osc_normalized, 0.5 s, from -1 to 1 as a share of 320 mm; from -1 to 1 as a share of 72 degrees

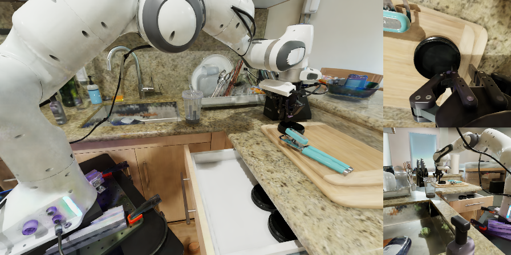R 771 -291 232, 15 -6 -99, 40 92 1, 30. Camera 42 -457 512, 62 64 -46, 71 -70 0

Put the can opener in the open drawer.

[-0.144, -0.148, 0.050, -0.019, 0.038, 0.450, -0.14]
